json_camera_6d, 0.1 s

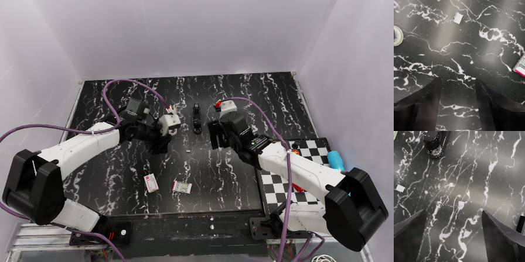R 90 12 823, -26 -32 91, 94 -29 17, 64. L -121 53 833, 62 22 76, 37 77 -53, 41. Camera 835, -2 -55 -84
{"right": {"position": [0.090, 0.012, 0.823], "rotation": [-0.213, -0.900, -0.380, 0.942, -0.293, 0.166], "gripper": 0.064}, "left": {"position": [-0.121, 0.053, 0.833], "rotation": [0.695, -0.603, -0.390, 0.369, 0.766, -0.527], "gripper": 0.041}}

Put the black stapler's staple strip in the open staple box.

{"right": {"position": [0.109, 0.030, 0.794], "rotation": [-0.358, -0.892, -0.277, 0.869, -0.426, 0.251], "gripper": 0.064}, "left": {"position": [-0.094, 0.055, 0.846], "rotation": [0.724, -0.497, -0.479, 0.191, 0.811, -0.552], "gripper": 0.035}}
